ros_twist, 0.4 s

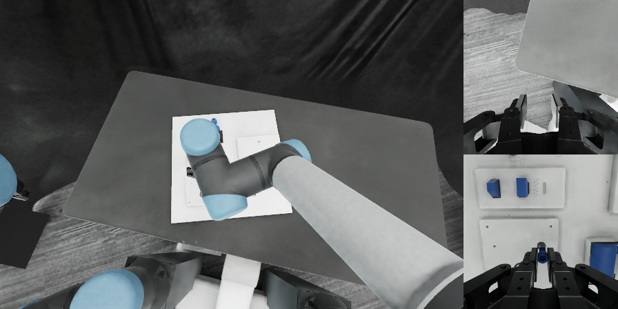R 331 124 70, 1 0 -100, 26 -97 0, 11. L 164 506 268, 0 0 -100, 26 -96 0, 29. Camera 143 26 758, 37 7 -93, 18 -98 0

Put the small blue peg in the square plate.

right_twist: {linear: {x: -0.001, y: 0.000, z: -0.007}, angular: {x: 0.00, y: 0.00, z: 0.00}}
right_gripper: {position: 0.000}
left_twist: {linear: {x: 0.000, y: 0.000, z: 0.000}, angular: {x: 0.00, y: 0.00, z: 0.00}}
left_gripper: {position: 0.029}
